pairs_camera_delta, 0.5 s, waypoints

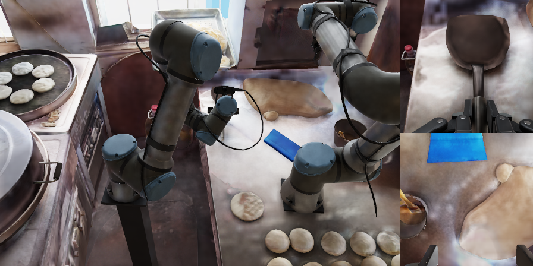R 469 -254 1371, -4 67 75, -64 -59 49, 86. L 99 -93 1612, 2 0 100, 100 2 -2, 21. Camera 1102, 0 -70 -71

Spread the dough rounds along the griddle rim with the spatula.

R: position x=+0 y=+1 z=+0 rotation rx=-0.1 ry=-0.4 rz=-0.5 grip=+1 | L: position x=+0 y=+3 z=+3 rotation rx=-0.3 ry=+0.3 rz=+0.4 grip=+1
